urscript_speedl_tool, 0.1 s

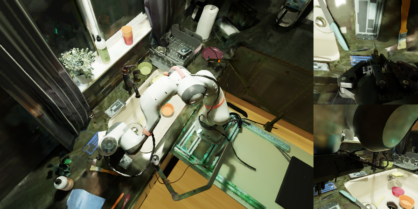R -321 1080 329, -33 92 21, -51 1 -86, 19. Camera 1182, 0 85 52, 100 0 0

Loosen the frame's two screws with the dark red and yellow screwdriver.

speedl(in_tool([0.005, -0.002, 0.000, 0.00, 0.01, -0.02]), a=5)
rq_move(255)
